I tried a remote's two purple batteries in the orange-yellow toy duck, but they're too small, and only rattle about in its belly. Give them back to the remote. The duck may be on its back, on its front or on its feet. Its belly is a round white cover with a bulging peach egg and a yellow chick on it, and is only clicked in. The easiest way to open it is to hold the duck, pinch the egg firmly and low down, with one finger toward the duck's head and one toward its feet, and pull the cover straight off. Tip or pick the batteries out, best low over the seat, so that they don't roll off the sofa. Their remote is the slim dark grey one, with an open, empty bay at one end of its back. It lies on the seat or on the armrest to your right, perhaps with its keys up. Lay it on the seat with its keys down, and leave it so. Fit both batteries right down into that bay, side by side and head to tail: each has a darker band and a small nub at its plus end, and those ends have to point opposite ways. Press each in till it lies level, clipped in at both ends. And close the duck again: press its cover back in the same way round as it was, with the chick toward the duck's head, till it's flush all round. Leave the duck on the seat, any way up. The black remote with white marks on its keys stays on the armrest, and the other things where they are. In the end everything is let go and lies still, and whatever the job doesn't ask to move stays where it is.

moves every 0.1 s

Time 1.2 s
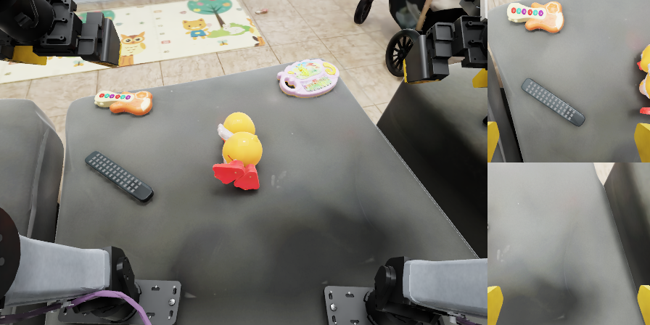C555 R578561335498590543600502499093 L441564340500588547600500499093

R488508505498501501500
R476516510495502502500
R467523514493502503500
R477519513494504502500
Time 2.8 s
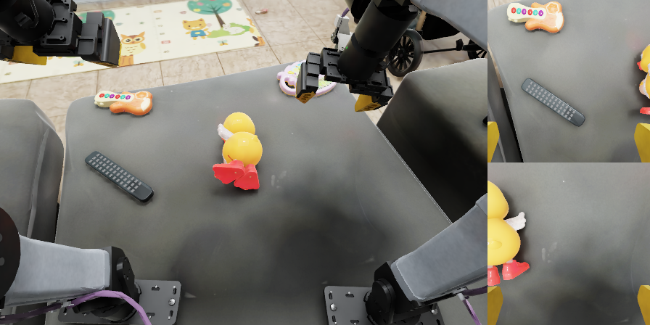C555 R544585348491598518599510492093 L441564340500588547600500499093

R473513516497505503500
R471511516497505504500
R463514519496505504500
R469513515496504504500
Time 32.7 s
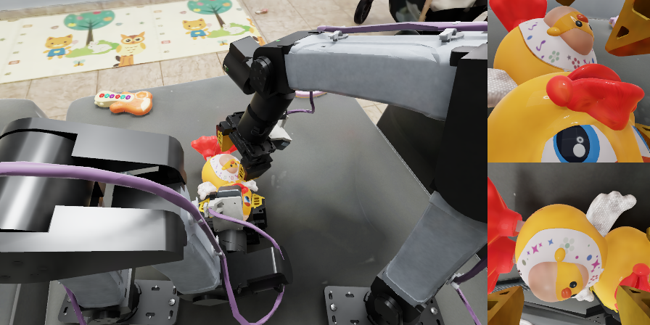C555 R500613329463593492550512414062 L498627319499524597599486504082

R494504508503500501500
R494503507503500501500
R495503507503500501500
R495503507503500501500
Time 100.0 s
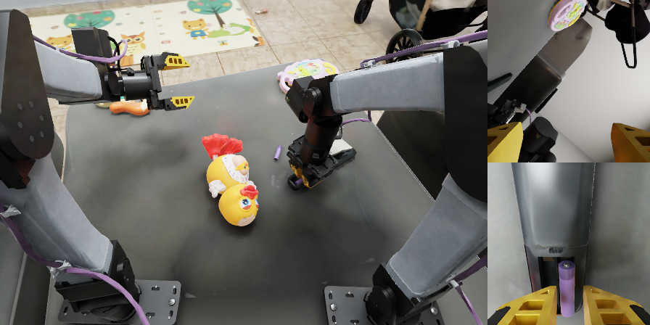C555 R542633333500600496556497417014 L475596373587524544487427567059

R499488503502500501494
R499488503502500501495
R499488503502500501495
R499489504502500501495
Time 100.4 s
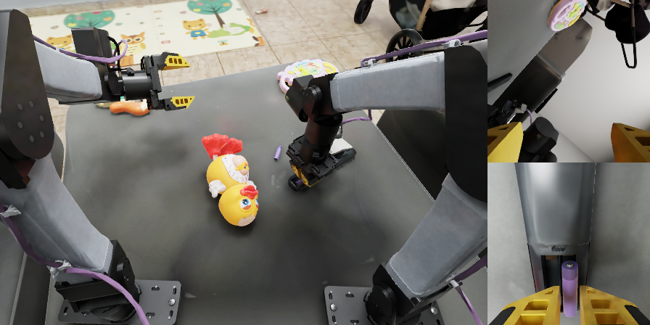C555 R542632333500600496556496417010 L475596373587524544487427567059

R498490503502500501495
R499495502502500501506
R499500501
R500504500
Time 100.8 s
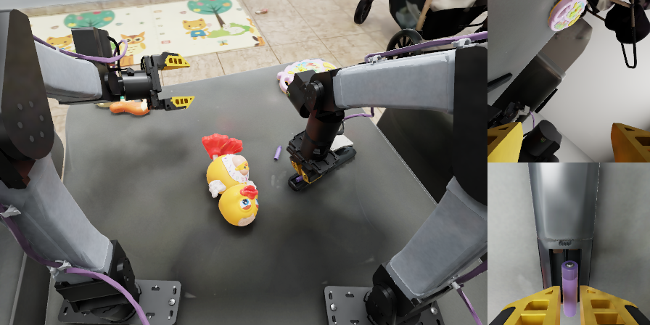C555 R542630334499600498556499417010 L475596373587524544487427567059

R500507500
R500507500
R500507500
R500507500
R500507500
R499507500
R499506499
R500505499
R500504500
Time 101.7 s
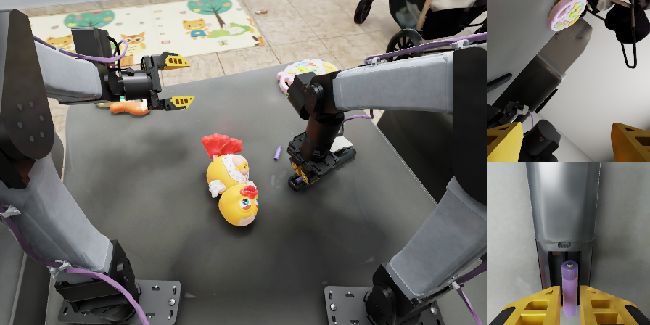C555 R542631334499600498556499417010 L475596373587524544487427567059

R500503500
R500502500
R500502499
R500502499
R500502499
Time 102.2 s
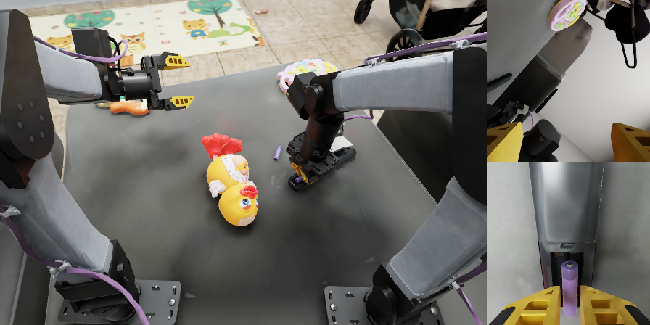C555 R541631334499600499556500417010 L475596373587524544487427567059

R500502499
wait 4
R500501499
R501502499
R501503499
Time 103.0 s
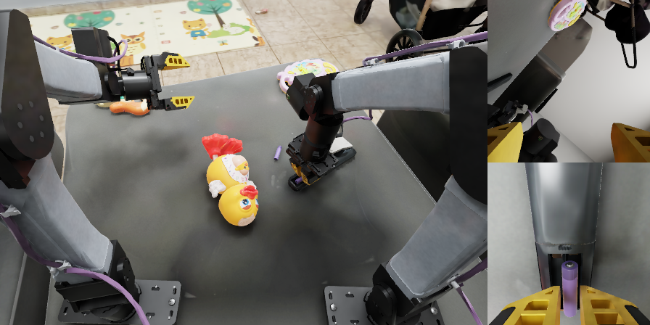C555 R542632334499600498556499417010 L475596373587524544487427567059

R501504499
R501503499
hold
hold
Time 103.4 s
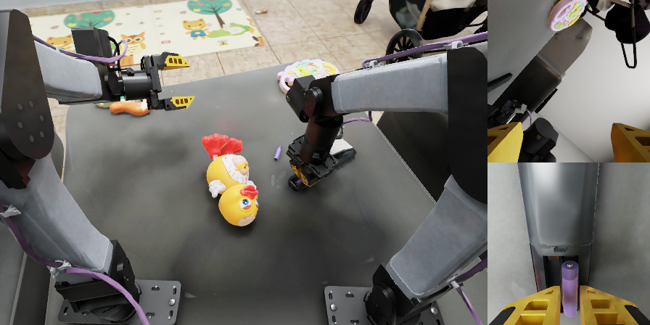C555 R542633333499600498556498417010 L475596373587524544487427567059

hold
hold
R499500500500499500514
R499500500500500500510
R500500500500500500506
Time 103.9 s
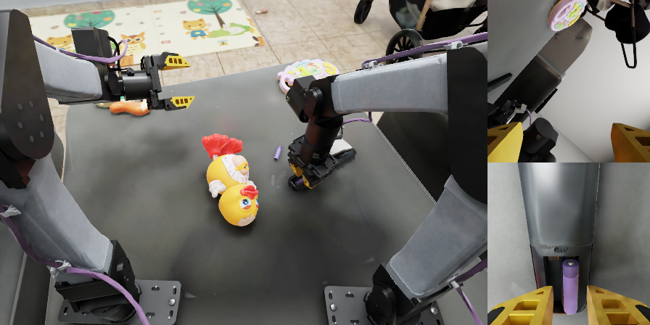C555 R542633333499600498556499417020 L475596373587524544487427567059

R500500500
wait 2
R500497500
R500494501
R501493500
R501493500
R501493500
R500493500
R500493500
R500493500
R500493501
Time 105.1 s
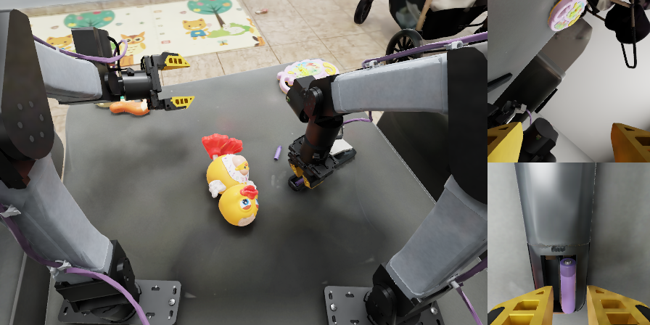C555 R542632333500600497556498417020 L475596373587524544487427567059

R500494501
R500495501
R500496501
R500496501
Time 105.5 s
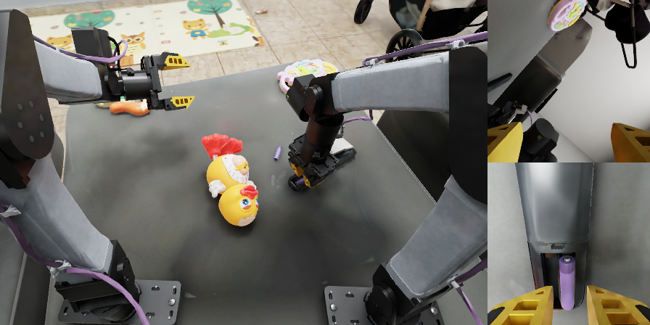C555 R542632333500600496556497417020 L475596373587524544487427567059

R500497502
R500498501
hold
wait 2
R500501501500500500495
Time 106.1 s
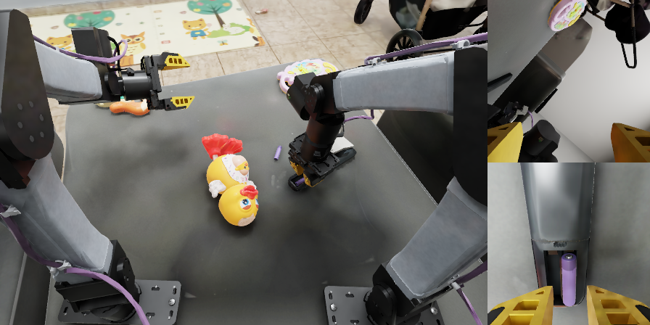C555 R542631333499600497556498417019 L475596373587524544487427567059

R500500501500500500495
R500501501500500500492
R500501500500500500493
R500501500500500500494
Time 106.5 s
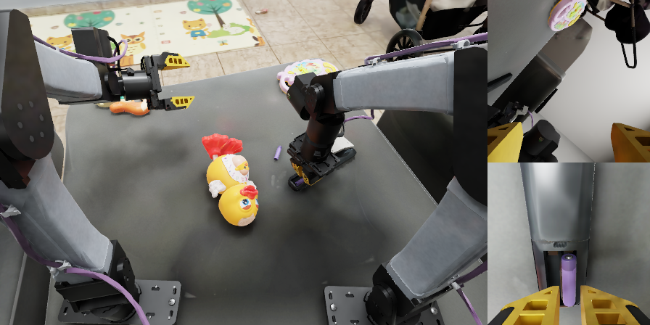C555 R542631333499600497556498417009 L475596373587524544487427567059

R500501500500500500495
R500500500500500500495
hold
R500500501
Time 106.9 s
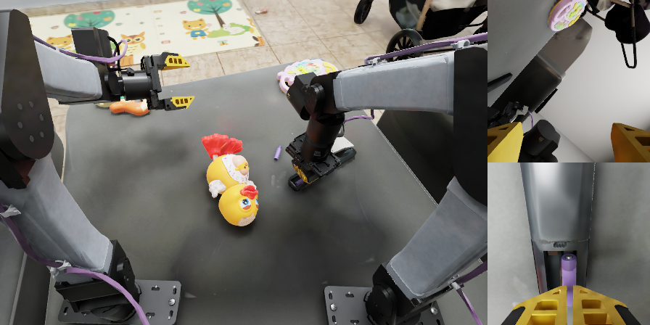C555 R542631333499600498556498417000 L475596373587524544487427567059

R500500500
hold
R499502500
R499503500
R499503500
R499503500
R499503500
R499503500
R499503500
R499503500
R500503500
R500503500
R500503500
R500503499
R500503498
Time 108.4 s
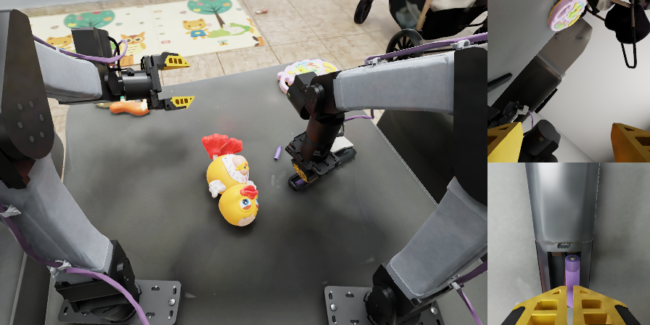C555 R542631334499600498556499417000 L475596373587524544487427567059

R501503498
R501503498
R501503498
R501505498
R500507498
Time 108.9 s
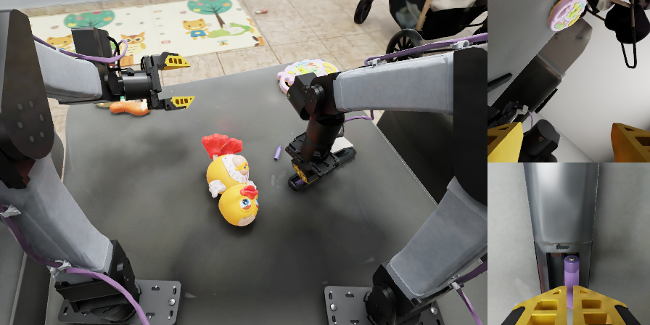C555 R542631334499600498556499417000 L475596373587524544487427567059

R500509499
R500509500
R500512500
R501515499
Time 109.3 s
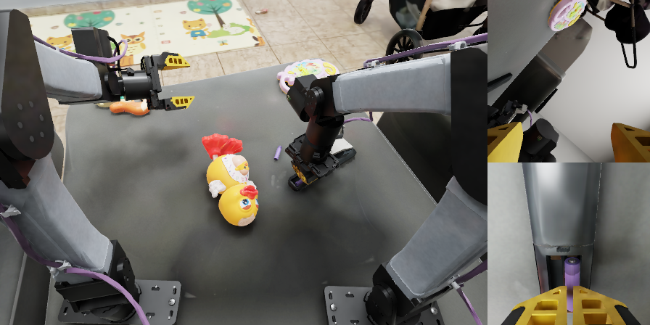C555 R542632334499600499556500417000 L475596373587524544487427567059

R502518496498500499500
R503519494496500499500
R505523487493500498500
R507527481491500497500
R507528481491499497500
R506527482491499497500
R506526483491500497500
R503515491495500498500
R500504499499499500500
R501505497
R501506497
R500506498
R500506498
R500506498
R500506498
R500506498
R500506498
R501506498
R501506498
R500506498
R500506498
R500506498
R500494498
R500483498
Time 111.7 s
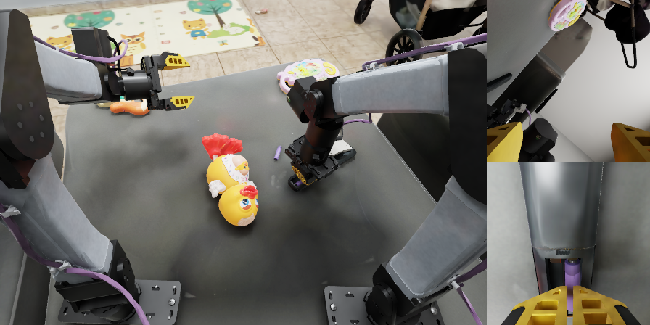C555 R542633334499600499556500417000 L475596373587524544487427567059

R500473499499499500505
R499463501499497500505
R492464510500490500508
R486469516500482500508
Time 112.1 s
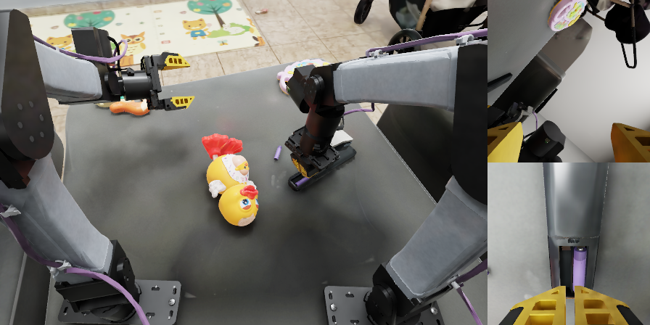C555 R541627337499600499559500419003 L475596373587524544487427567059

R482477519499476500509
R480487519497472499506
R479493517496470498508
R479493517496469498506
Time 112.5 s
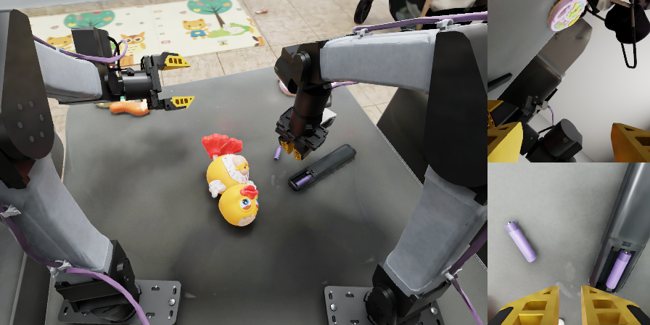C555 R534623346498600500576501435013 L475596373587524544487427567059

R478490519497468498509
R478490519497469499507
R485492511497476499500
R488495506497479498505
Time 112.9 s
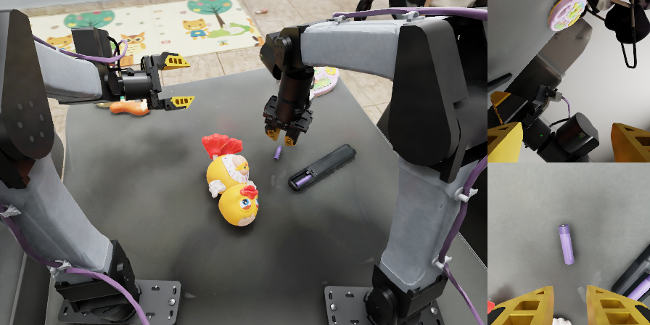C555 R528622354498600500590502456020 L475596373587524544487427567059

R490497504496481498505
R488498506497482498500
R490498504497486499500
R494501499497491499500
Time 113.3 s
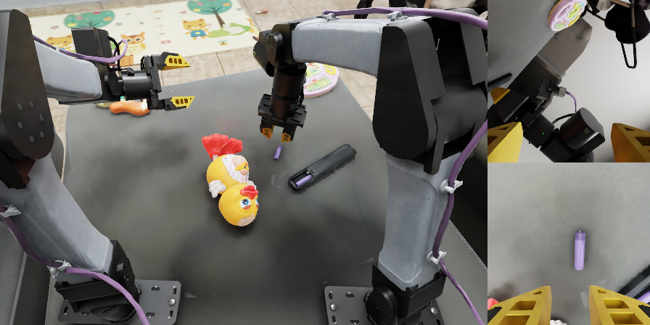C555 R525622357499600499595500468023 L475596373587524544487427567059

R497503497498494499500
R497505497498495499500
R496507498498496499500
R496510498498496499500
